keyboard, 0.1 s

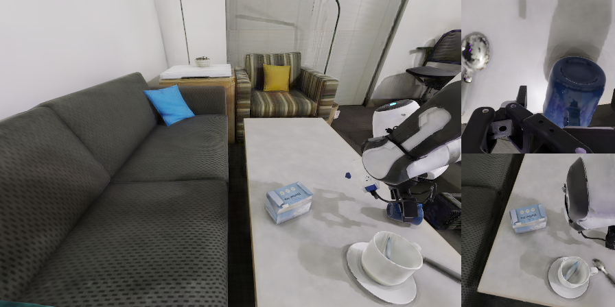R 517 466 382, 37 92 -15, 34 2 94, 88. Camera 511, -1 55 84, 100 2 0

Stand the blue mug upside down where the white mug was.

-
